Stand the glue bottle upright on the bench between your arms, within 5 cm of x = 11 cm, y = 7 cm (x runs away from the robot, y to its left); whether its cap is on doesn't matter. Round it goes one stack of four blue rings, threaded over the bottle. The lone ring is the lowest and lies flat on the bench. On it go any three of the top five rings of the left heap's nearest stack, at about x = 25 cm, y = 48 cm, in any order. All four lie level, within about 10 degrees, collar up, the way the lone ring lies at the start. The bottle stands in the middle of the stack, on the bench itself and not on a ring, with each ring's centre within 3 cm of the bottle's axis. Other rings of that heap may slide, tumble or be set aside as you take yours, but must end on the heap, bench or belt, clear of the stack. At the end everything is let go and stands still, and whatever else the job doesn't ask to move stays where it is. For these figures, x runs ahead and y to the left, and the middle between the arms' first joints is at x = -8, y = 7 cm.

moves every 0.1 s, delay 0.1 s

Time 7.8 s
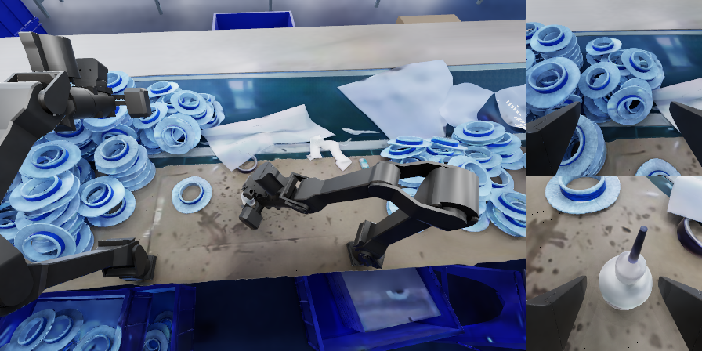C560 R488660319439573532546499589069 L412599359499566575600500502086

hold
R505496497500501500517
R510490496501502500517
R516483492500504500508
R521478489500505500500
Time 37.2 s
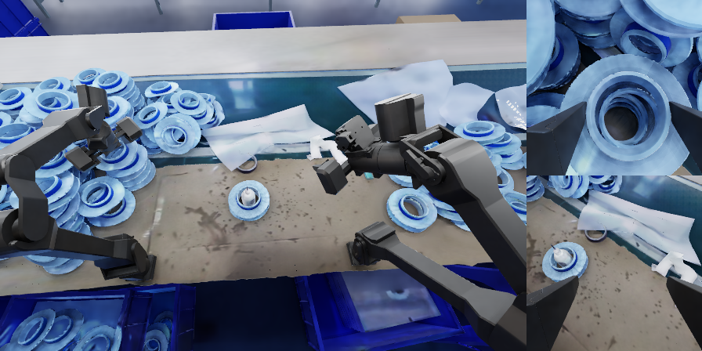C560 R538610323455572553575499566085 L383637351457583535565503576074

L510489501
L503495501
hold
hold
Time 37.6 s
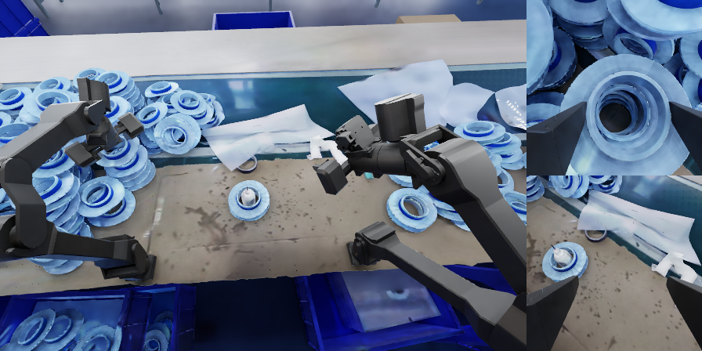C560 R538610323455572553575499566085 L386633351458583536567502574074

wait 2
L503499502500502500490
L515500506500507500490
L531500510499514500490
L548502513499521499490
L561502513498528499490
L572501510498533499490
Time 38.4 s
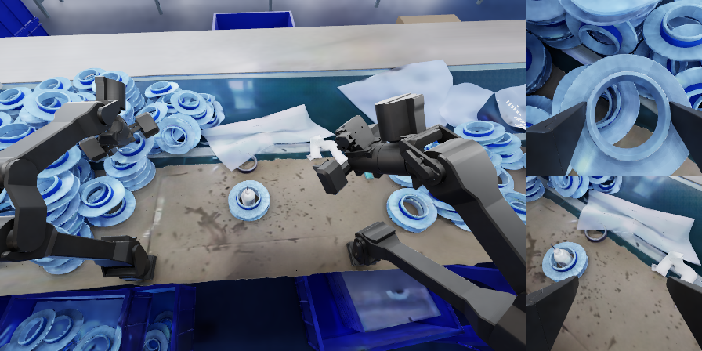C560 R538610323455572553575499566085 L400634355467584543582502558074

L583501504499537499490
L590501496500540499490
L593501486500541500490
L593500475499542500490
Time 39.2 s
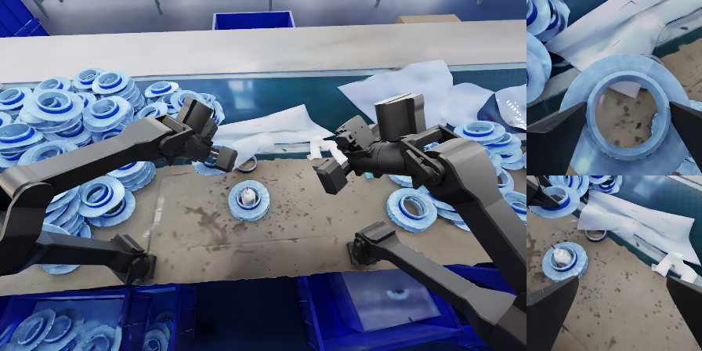C560 R538610323455572553575499566085 L468634342524585547589500453073

L552499453501531499490
L540499458501525499490
L527499467501518499490
L515499480500511500490
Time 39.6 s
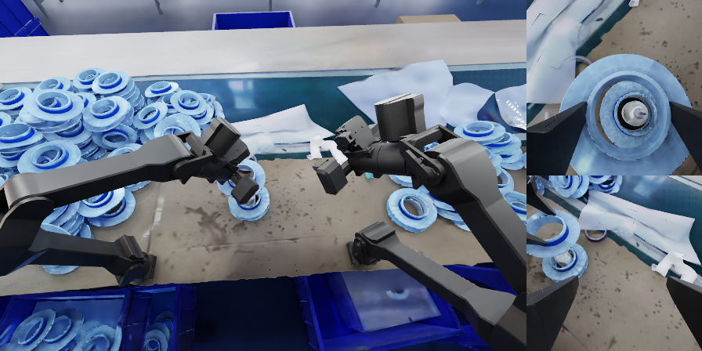C560 R538610323455572553575499566085 L487634324542584534563500423073

L507500492500505500490
hold
hold
hold
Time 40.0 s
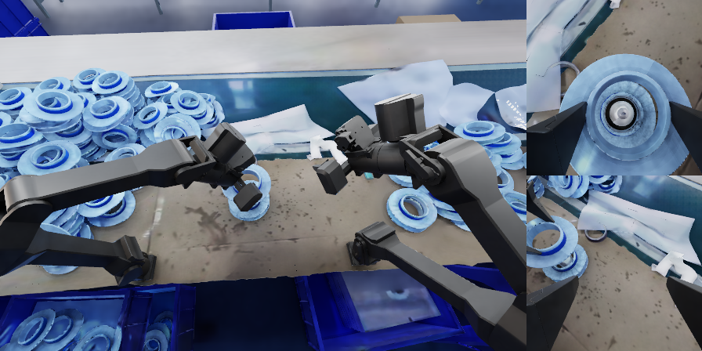C560 R538610323455572553575499566085 L490633321545584532558500418073

hold
L499506499
L499511499
L500513499
L501512499
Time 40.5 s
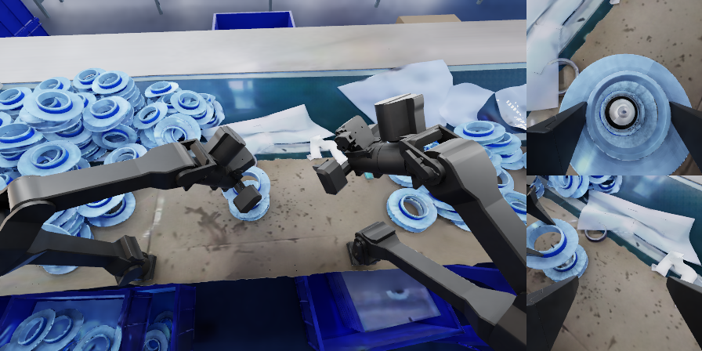C560 R538610323455572553575499566085 L489636321545584531558500418073

L501512499
L500513500
L500513500
L500513499
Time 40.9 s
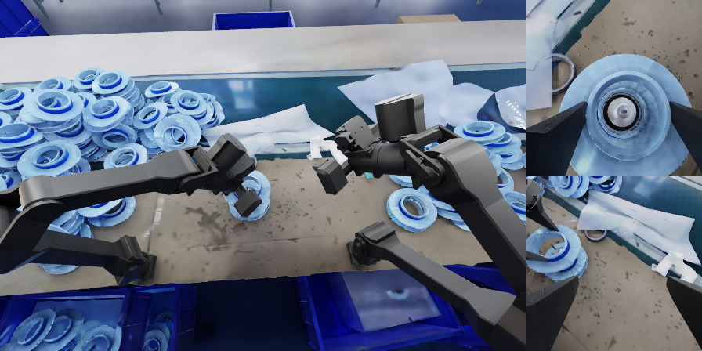C560 R538610323455572553575499566085 L489641320545584531558500418073

L500513500
L500513500
L500513500
L500513500
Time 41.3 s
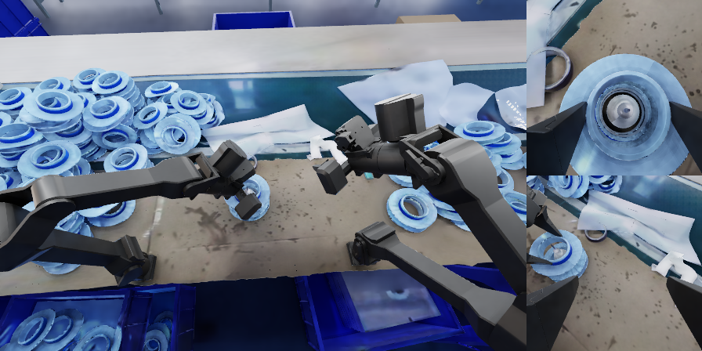C560 R538610323455572553575499566085 L489647320545584531558500418073

L500513500
L501513500
L500509500
L500506500
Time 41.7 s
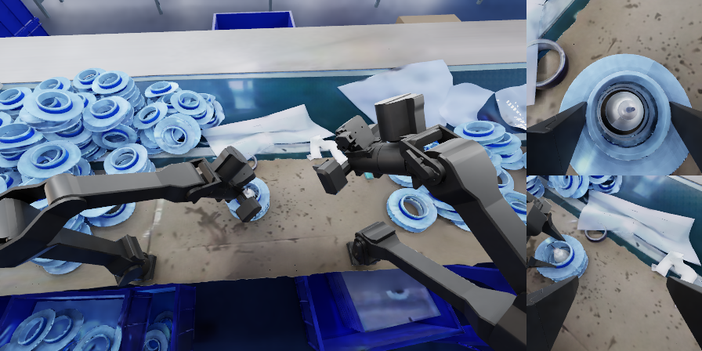C560 R538610323455572553575499566085 L489652320545584531558500418073

L500504500
L501502500
L500501499500500501514
L500501499500500501513
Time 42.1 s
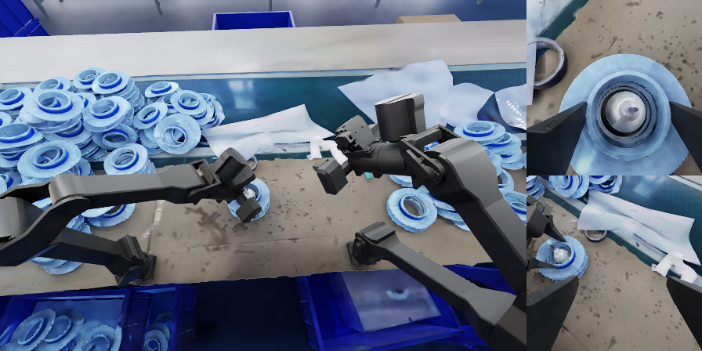C560 R538610323455572553575499566085 L489653320545583532558500418074

L500501499500500500510
hold
hold
hold
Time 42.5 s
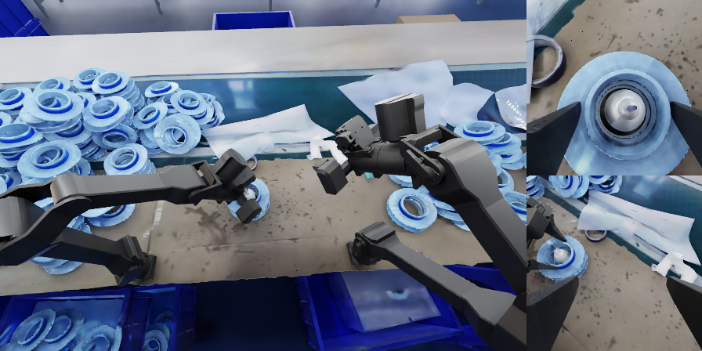C560 R538610323455572553575499566085 L489653320545584531558500418085

hold
L499496499
L497492499
L494487497
L490484495
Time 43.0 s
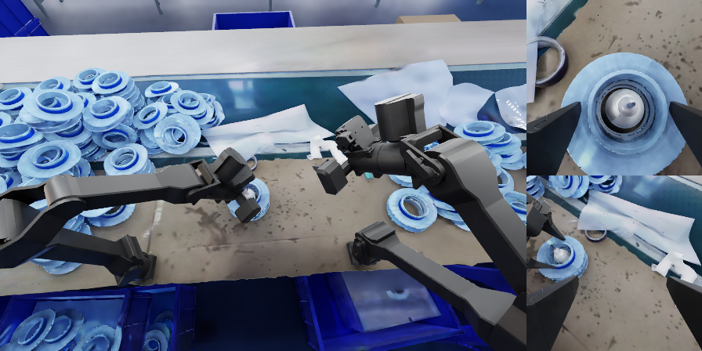C560 R538610323455572553575499566085 L488651320545584532558500418085

L481479491
L476475488
L475479489
L479483490
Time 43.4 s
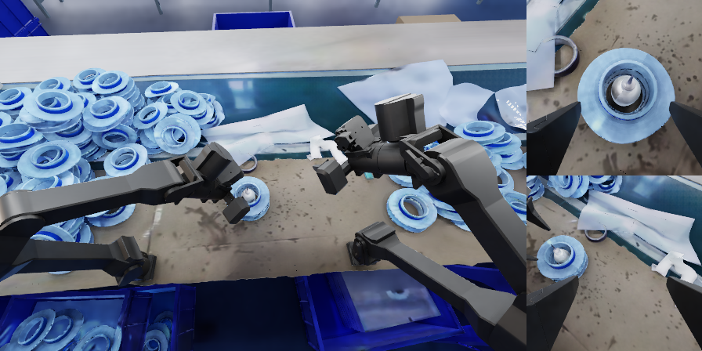C560 R538610323455572553575499566085 L481642316545584532558500419085

L488491495
L497497499
hold
hold
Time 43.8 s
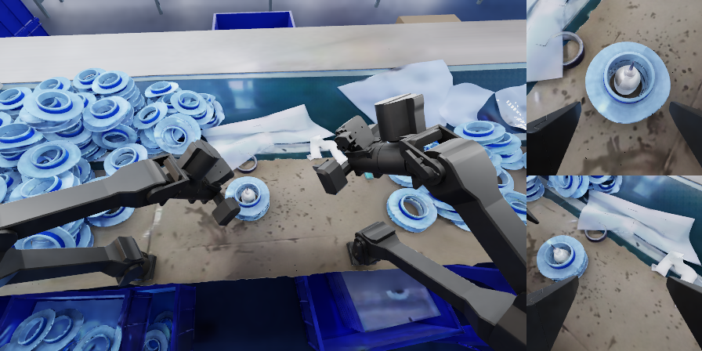C560 R538610323455572553575499566085 L477639315545584532558500419085

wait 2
L497501504500498501500
L490500514499491501500
L480500529499481501500
L467500542498472501500
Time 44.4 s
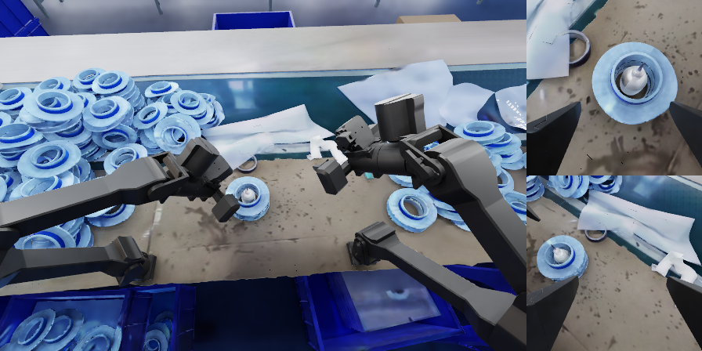C560 R538610323455572553575499566085 L475639318542584534564500423085

L454500550498465501500
L441500552498459500500
L429500551499455500500
L420500547500453500500
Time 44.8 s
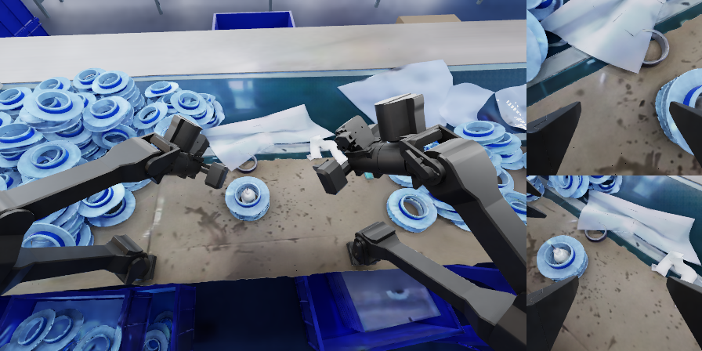C560 R538610323455572553575499566085 L455639338519586548593500464085

L412499539500451501500
L408499528501452501500
L408499517501454501500
L413499507502457501500
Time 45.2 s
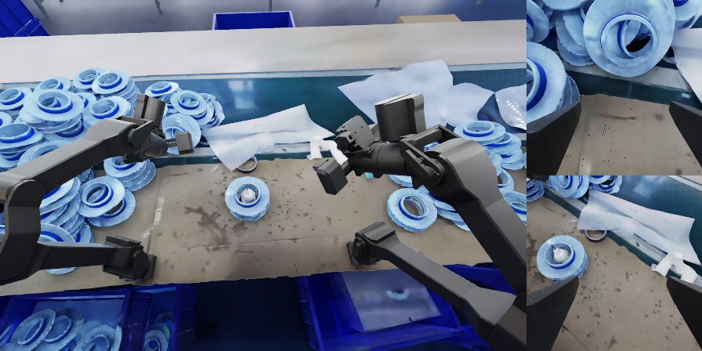C560 R538610323455572553575499566085 L420639352483585549596502530085

L423498499502462501500
L436499494502469501500
L452499493502477501500
L472499495501486501500
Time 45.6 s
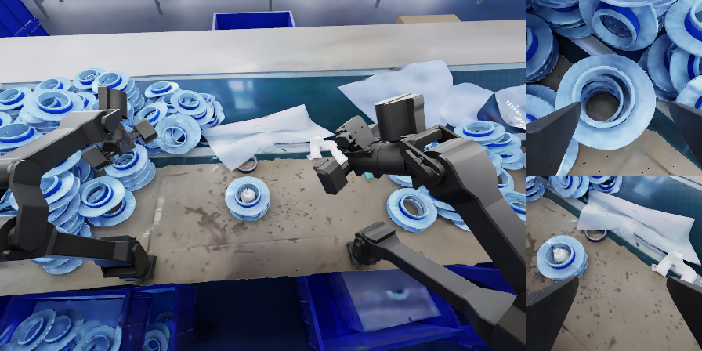C560 R538610323455572553575499566085 L391639351460584537570502571085

L490499498501494500500
L498499500
hold
hold
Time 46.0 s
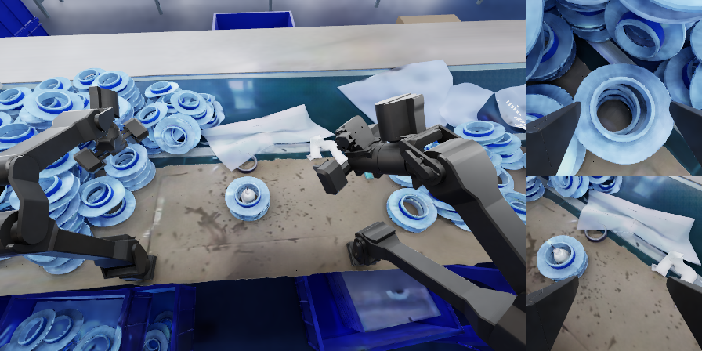C560 R538610323455572553575499566085 L387639350456583534564502577085

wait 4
L498504501
L496509502499500501500
L496512502
L497513502
L499513500
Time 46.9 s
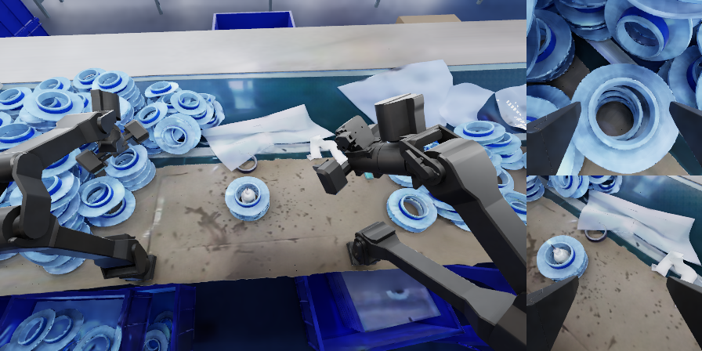C560 R538610323455572553575499566085 L386642351456583534564502577085

L500514500
L500510500
L499507500
L500504499
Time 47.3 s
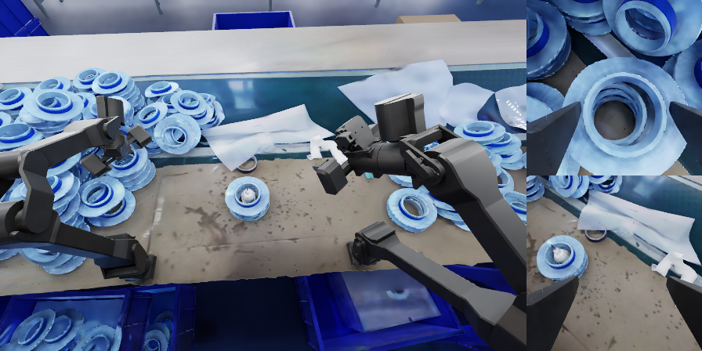C560 R538610323455572553575499566085 L385647351456583534564503577085

L500503500
L500502500500500500476
L499501499500500500476
L500500500500500500486
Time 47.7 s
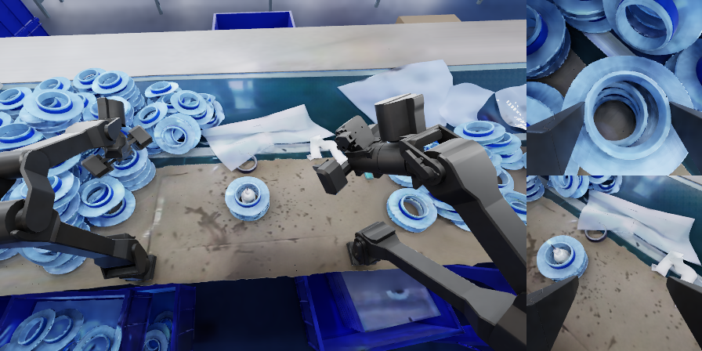C560 R538610323455572553575499566085 L385648351456583534563503577075

L500500500500500500489
L500500500500501500489
L500500500500500500489
L500497499
L500492501500501500490
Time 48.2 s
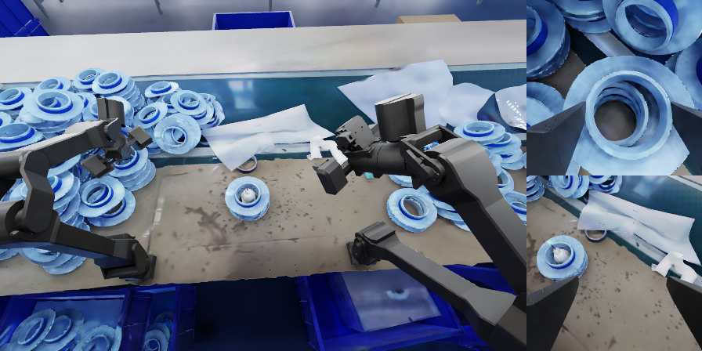C560 R538610323455572553575499566085 L385648351456583534564503577074

L502487500500502500490
L504483500501503500490
L511477501501505500490
L518473502500505500490
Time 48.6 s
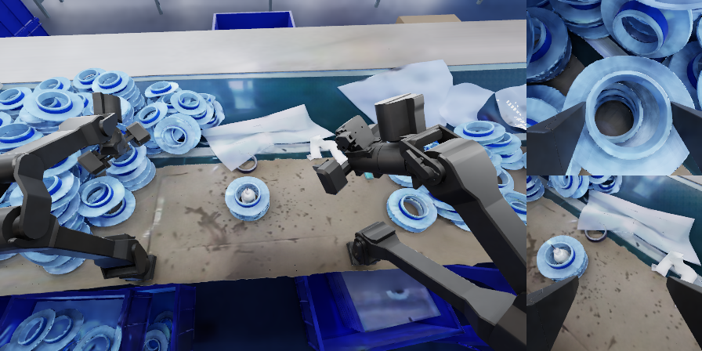C560 R538610323455572553575499566085 L387642351457583535566502575074

L520476502500505500490
L517480501500504500490
L509490501
L503496501
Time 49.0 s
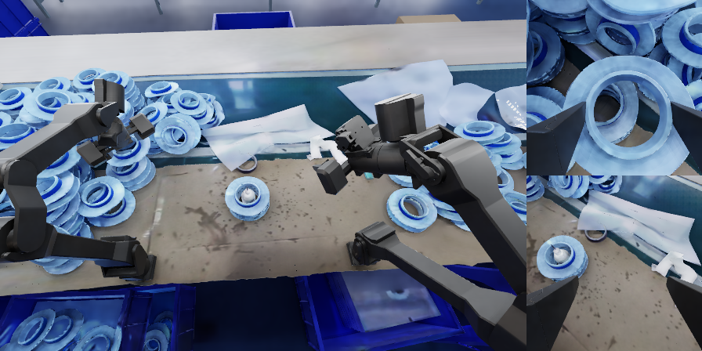C560 R538610323455572553575499566085 L394634352459583538571503570074

hold
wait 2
L505501501500502500490
L520501505500509500490
L541502509499520500490
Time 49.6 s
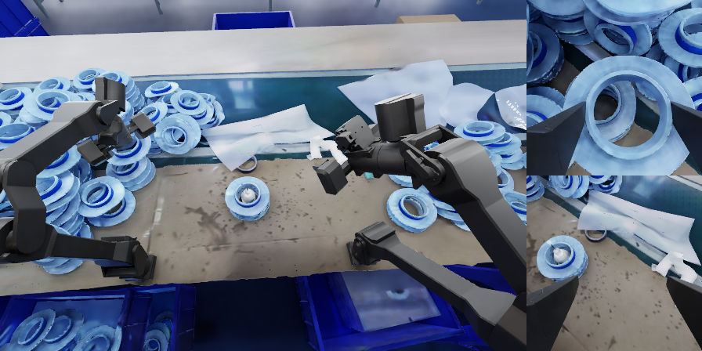C560 R538610323455572553575499566085 L395633352460583539573502569074

L561502510498529499490
L577502507498537499490
L589502499498542499490
L598501489499546499490
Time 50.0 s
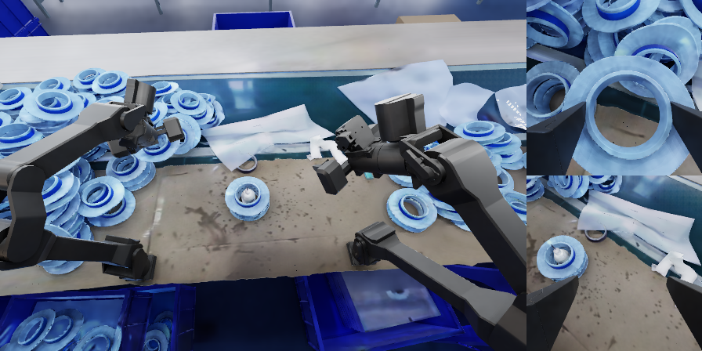C560 R538610323455572553575499566085 L421634355481585550594502533073

L603500477499549499490
L600500465500549499490
L594499455501548499490
L582499448501545499490
